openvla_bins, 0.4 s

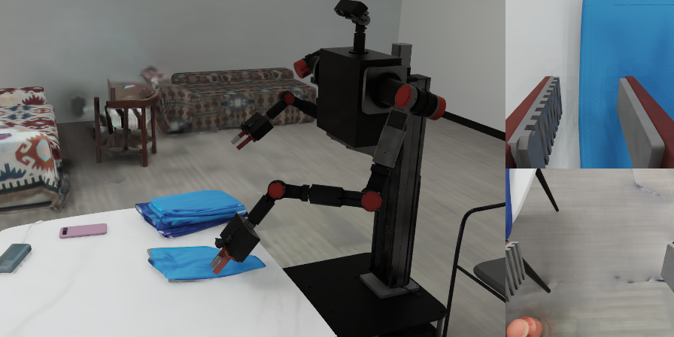R -66 -105 2374, -75 66 -3, -32 -33 89, 70. L -110 294 1677, -61 78 10, -29 -34 90, 28. Camera 888, 0 -94 -34

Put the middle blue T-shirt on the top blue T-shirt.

128 128 128 128 128 128 255 119 77 157 134 126 125 150
